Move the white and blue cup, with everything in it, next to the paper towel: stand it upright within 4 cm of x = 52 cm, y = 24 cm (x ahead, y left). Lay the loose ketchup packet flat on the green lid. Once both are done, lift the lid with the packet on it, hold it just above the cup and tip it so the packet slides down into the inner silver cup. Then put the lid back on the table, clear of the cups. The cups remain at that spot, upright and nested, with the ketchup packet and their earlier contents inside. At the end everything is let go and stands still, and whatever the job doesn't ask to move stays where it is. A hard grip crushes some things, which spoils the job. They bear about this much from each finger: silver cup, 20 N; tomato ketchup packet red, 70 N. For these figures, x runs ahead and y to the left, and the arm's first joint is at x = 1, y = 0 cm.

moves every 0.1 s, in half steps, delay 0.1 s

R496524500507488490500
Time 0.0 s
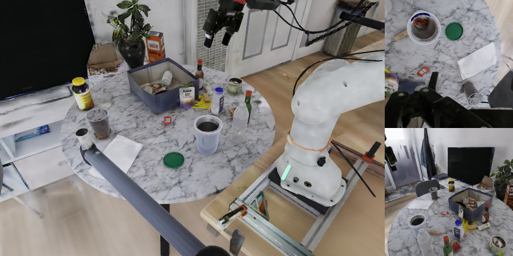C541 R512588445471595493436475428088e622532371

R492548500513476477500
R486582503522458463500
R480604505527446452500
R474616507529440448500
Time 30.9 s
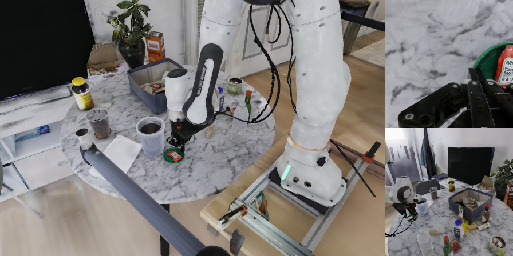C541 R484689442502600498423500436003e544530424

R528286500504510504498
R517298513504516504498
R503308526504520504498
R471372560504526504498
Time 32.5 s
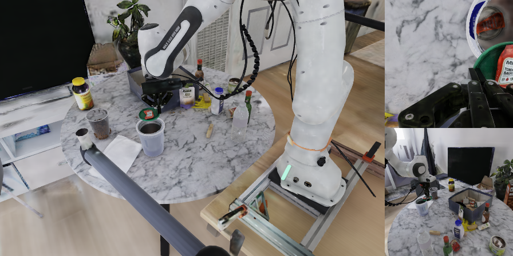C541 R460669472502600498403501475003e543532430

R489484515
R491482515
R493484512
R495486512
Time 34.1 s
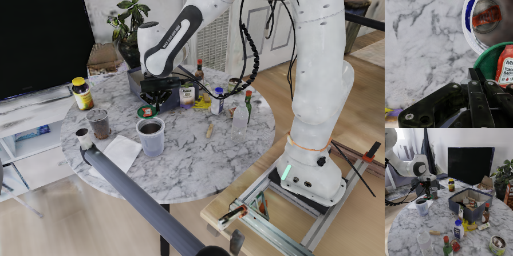C541 R458667473500600500403500476003e544532430

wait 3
R500496500514500503498
R500490498528500506498
R502486494543500510498
R505480488551500511498
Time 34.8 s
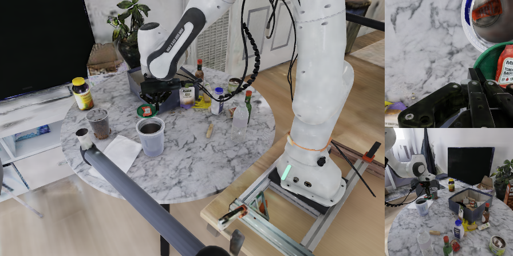C541 R458667475497599512403500476003e545530428

R507476484553500513498
R509472485555502515498
R509472487555502515498
R510472491555502515498
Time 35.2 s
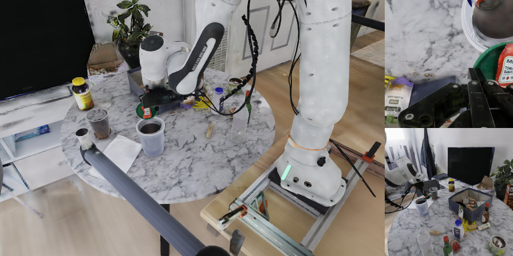C541 R458664472491591540403501475003e545528420

R506472492555502515498
R506472496557504515498
R502470500557504515498
R500468500559504515498
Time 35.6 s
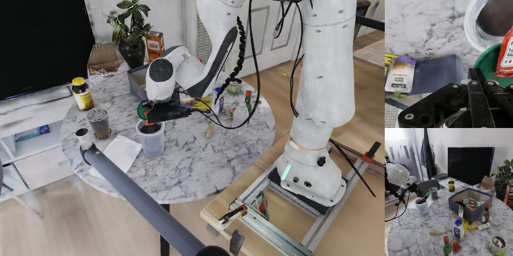C541 R460662469484576562403500475003e545526414

R498470504551504513498
R496474504543502510498
R494480508528502506498
R493488512518502503498
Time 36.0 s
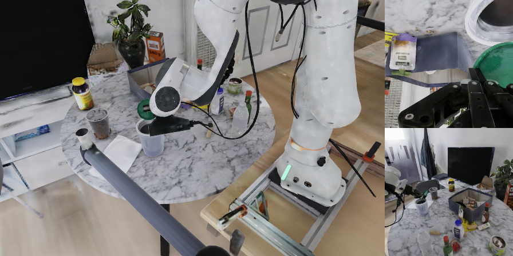C541 R460659468480561576403499475003e544526410

R491492515512502499498
R491494515510500499498
R491494515508500498498
R491496513508500498498
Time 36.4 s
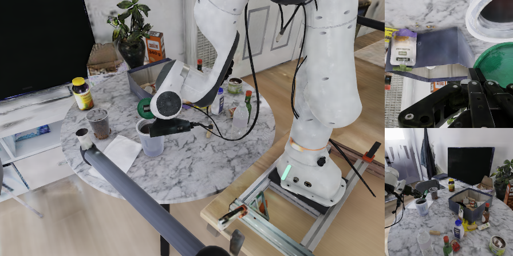C541 R461659468480559578403499476003e544526409

R491498511506500498498
R490500507
R490500507
R492500506
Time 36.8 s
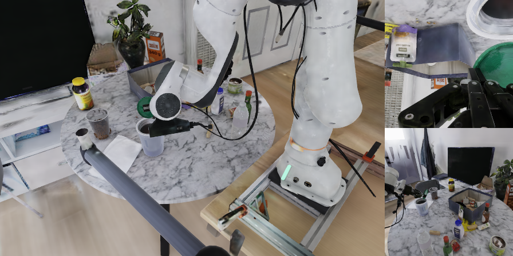C541 R460658469480558579403500476003e543527409

R496500504
hold
hold
hold
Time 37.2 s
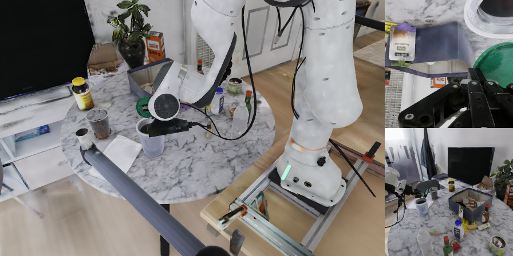C541 R459658470480557580403500476003e543527409

hold
R527484488488496493498
R553470477477492485498
R602456456456484472498
R637442442442480465498
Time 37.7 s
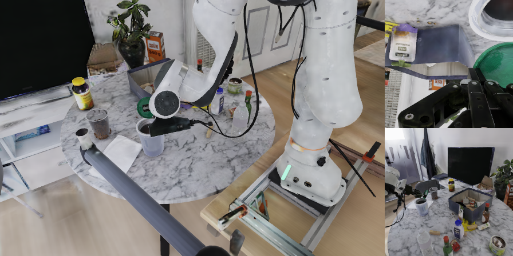C541 R462658468482564575404506472003e549525410

R625444449448482475498
R635444442445478477498
R646456429438472475498
R634520430432470474498
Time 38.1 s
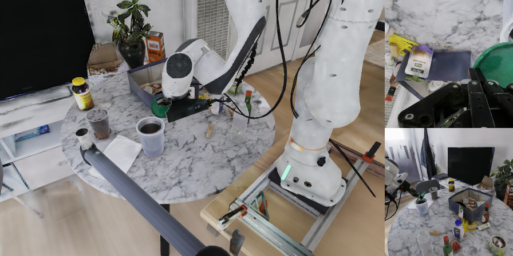C541 R479652463489583555409514462003e566518412

R615574437431466476498e553494519
R579626453439470481498
R546658469449476487498
R517676483461480490498
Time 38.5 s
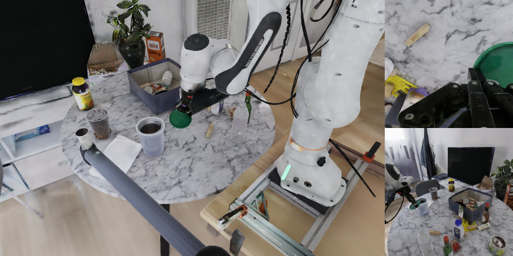C541 R494664455494597523418508444003e569519415

R500688494467482490498
R494682504475484489498
R492672508477486489498
R489642511480490493498
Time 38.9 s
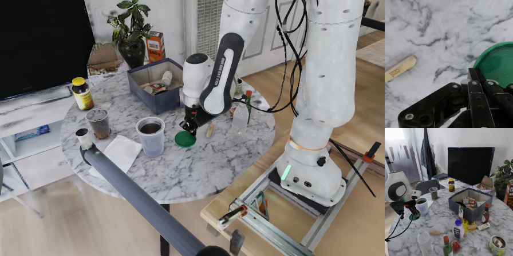C541 R496689453499600507424504435003e548527420

R484610509482494497498
R482576507488500501498
R482552503494502504498
R484530499496504504498
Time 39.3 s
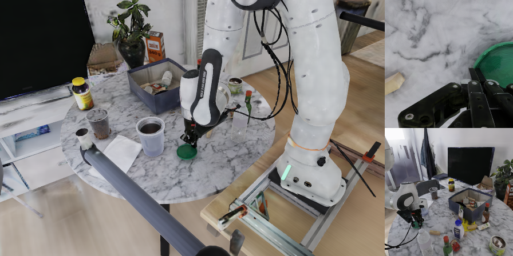C541 R496703454502600501427502432003e536537430

R486514497498504504498
R488504499498504504498
R490500499498506504498
R492500498498506504498
